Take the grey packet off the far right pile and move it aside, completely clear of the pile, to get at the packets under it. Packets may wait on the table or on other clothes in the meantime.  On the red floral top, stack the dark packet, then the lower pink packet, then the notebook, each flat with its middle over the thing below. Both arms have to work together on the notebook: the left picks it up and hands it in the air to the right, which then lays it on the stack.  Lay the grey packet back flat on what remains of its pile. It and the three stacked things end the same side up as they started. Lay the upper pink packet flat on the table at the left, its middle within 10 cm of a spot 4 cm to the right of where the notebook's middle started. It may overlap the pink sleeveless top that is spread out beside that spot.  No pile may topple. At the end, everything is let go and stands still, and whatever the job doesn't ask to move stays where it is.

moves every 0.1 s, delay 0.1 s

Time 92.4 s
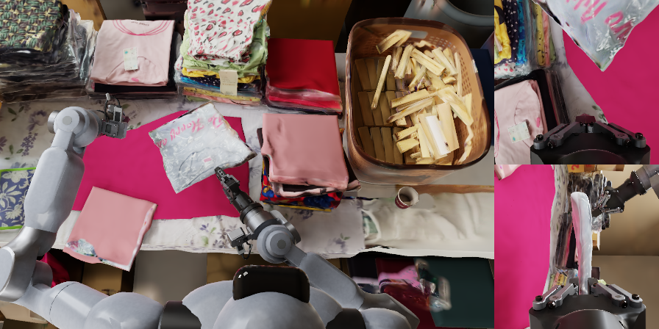C565 R480763372445515582492401513012e595776263 L412773416513582556482557420000e382728285

R531450508505507503490 L468461497502491500500
R540453509505509502490e503500492 L468460497502491500500
R542454508505509502490e500502489 L467461497502491501500
R543457507504509503490 L468460497502492500500
R543456508504509502490 L468460497502492500500
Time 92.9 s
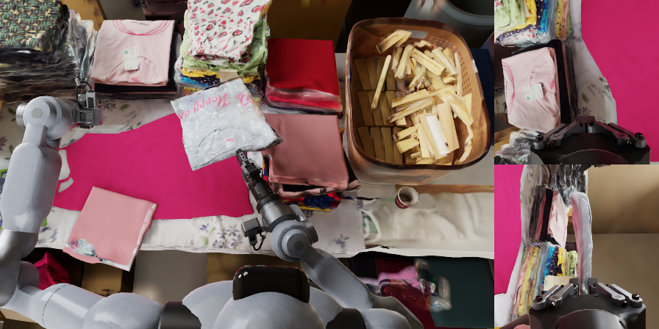C565 R498742376457507590497400507012e596776262 L396756414505581558494559419000e379721282

R544456508504509501490 L466460497502491500500
R544454508505509502490e492504499 L466460497502491500500e494480498
R544454508505510502490e486506498 L465460497502490500500e494478498
R544457507504510502490 L465461496501490501500
R544455507504509502490 L467463496501491500500
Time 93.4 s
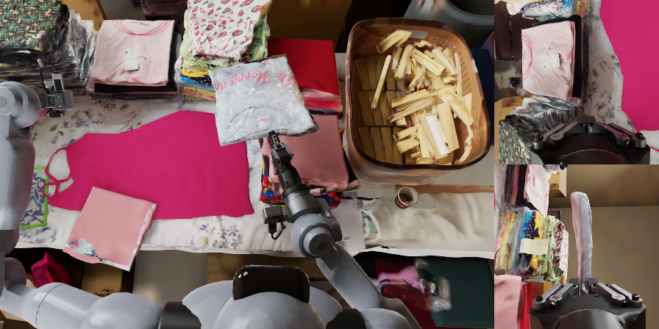C565 R519724381472503596499400503012e595776262 L381737411496580560507560420000e376713282

R545454507505509502490e491501514 L467462496502491500500
R527470504504506501490e489503507 L479476498502494500500
R509486501502502501490 L492489500e498492498
R499495499 L498498500e498494497
R500495499 L496497500
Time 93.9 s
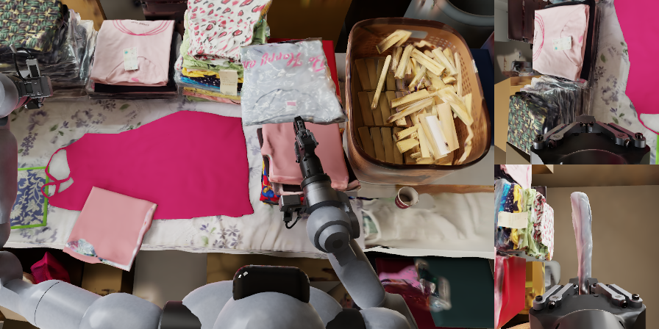C565 R533712383481499598501400500012e593776266 L372726410491580560514561422000e376710283

R500494499 L498497501
R500494499 L498498501
R500496500 L498499501
L498499500
hold
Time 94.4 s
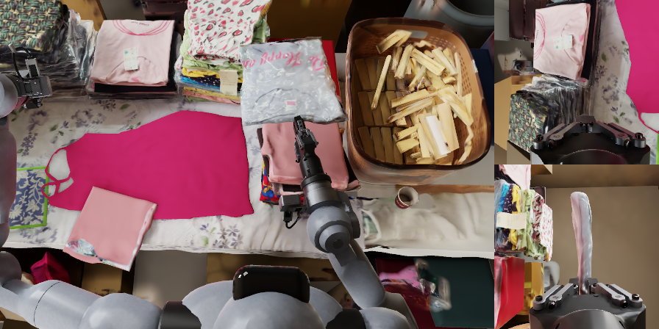C565 R533711383481499598501400499012e593776266 L371726410491579560514561422000e376709283

hold
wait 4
R499502504e500500501
R498507517e500498506
R496516535e501497513
R497525550500501500490e502494520
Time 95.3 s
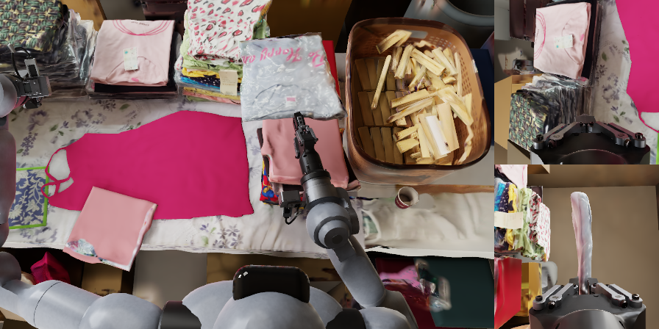C565 R532712387481497598502400497012e593776269 L371726410490579560514561422000e376709283

R500533561500503500490e502492524
R506539569499504499490e502490527
R513541572499505499490e503488530
R522540570500506499490e503487529
R529540566500507499490e503487527
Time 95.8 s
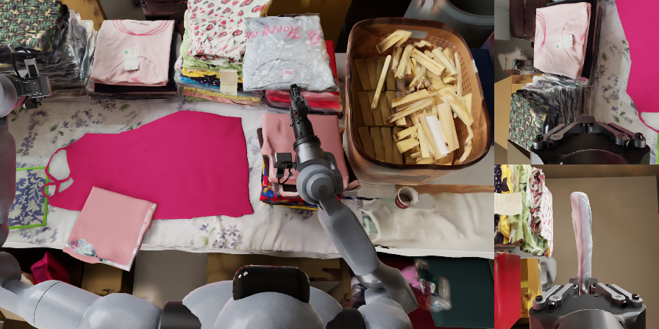C565 R535725418486494599503400495012e593772281 L371726410490579560514561422000e376709283

R534536558500508498490e503487525
R533530547500508498490e503488521
R528522535500506499490e502490516
R519515521500504499490e502494509
R510508509e502497504
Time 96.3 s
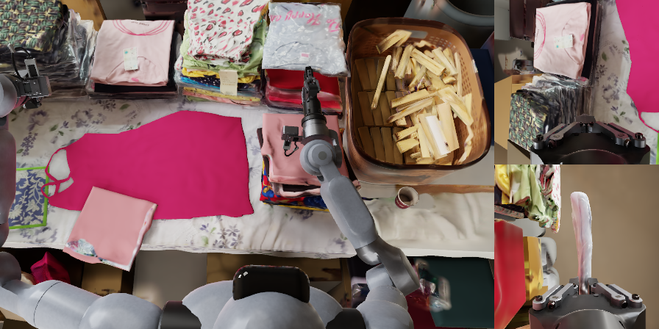C565 R548738442497493600502400493012e594766291 L371726410490579560514561422000e376709283

R503505502
R501502500
R501502500
R501502500
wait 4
R502512500494499499490
R504524500489499499490
R504526500488499499490
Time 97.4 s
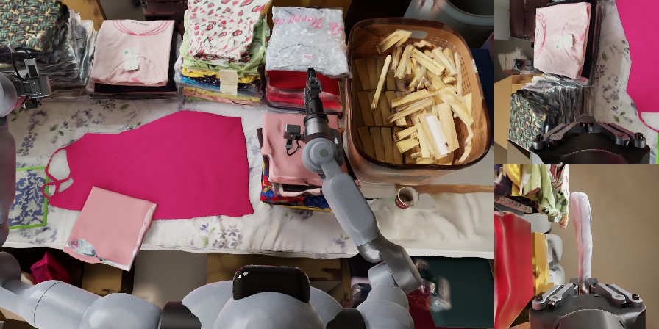C565 R551743443498499600501400499012e595765292 L371726410490579560514561422000e376709283

R501525500488498500490e497502499
R502525500488498500490e495502500
R505526500488499500490
R504527504485499499490
R504524508483500499490
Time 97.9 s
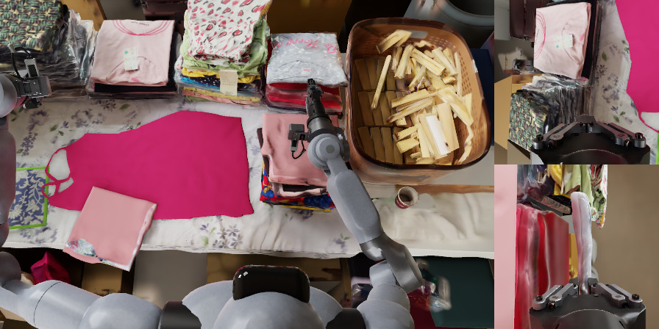C565 R552758443495523597499403523012e596764294 L371726410490579560514561422000e376709283

R503516509483500499514
R502517506482500499510
R500520505481500499521e490484526
R498514507482500499515e486481529
R498513508482500499520
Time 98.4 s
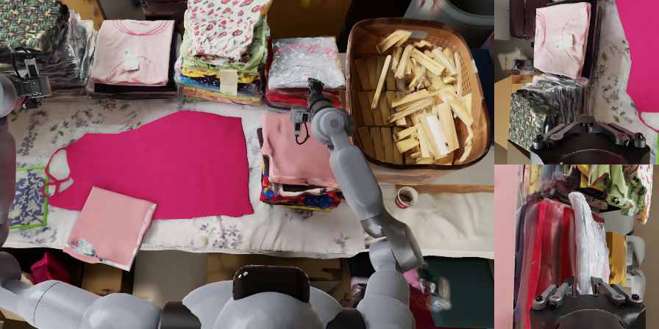C565 R553767447496552585497415552029e595755306 L371726410490579560514561422000e376709283

R500515508482500499513
R499511494488500500508
R501505480495500500500
R500496475
R498487477e517500492
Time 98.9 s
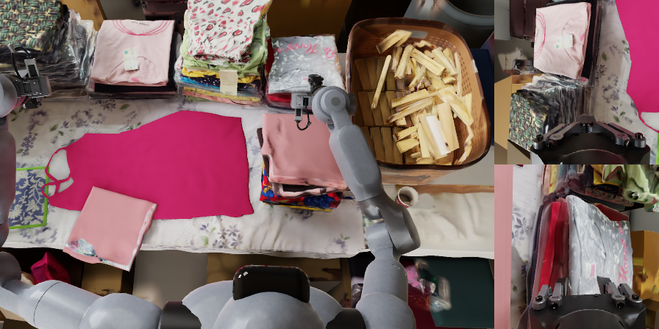C565 R554771445497568573497427568046e593748313 L371726410490579560514561422000e376709283

R497476480502499500500e517498492
R497473479504499500500
R495469469508497502500
R495468459512495503500
R495467454514495503500
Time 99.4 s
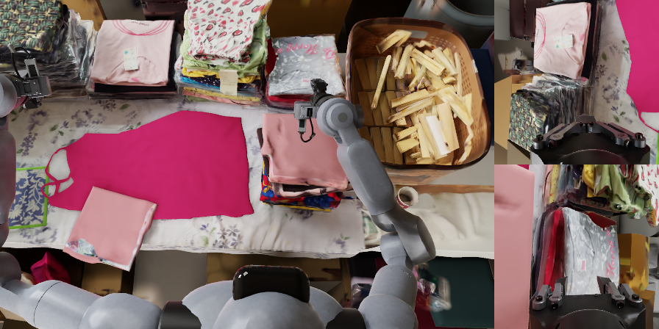C565 R554757432494561579496421561046e601750306 L371726410490579560514561422000e376709283

R493467453515494503500
R493467453515494503500
R494468452514495503500
R493467452514494503500e509519453
R494467453514494503500e505519450
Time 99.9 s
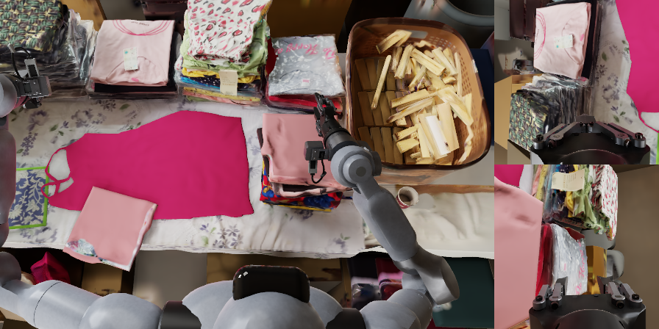C565 R552740410484538591496408538046e613757284 L371726410490579560514561422000e376709283

R496467453514495503500
R496467453515495503500
R496468452515495503500
R496470452513495502500
R497483471507497501500e500503467
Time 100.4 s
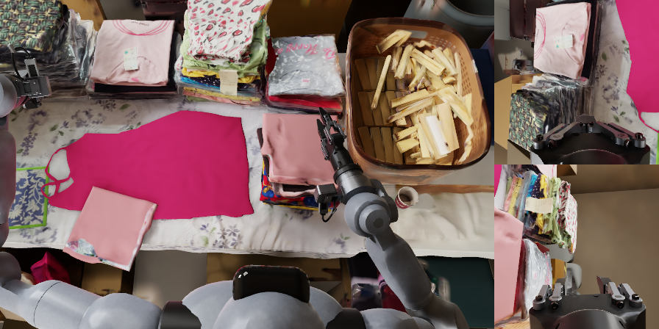C565 R550722387475511596498401511046e617763260 L371726410490579560514561422000e376709283

R499496489e496504488
hold
hold
hold
hold
hold
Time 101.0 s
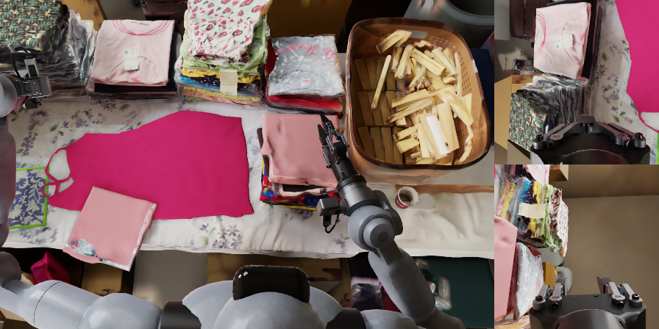C565 R549719382473507596498400507046e617763252 L371726410490579560514561422000e376709283

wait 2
L494504504500498499500e501503503
L478517513501492497500e505510508
L457537521502484495500e509520513
L438565519501477493500e513530515
L425592507499472493500e517538514
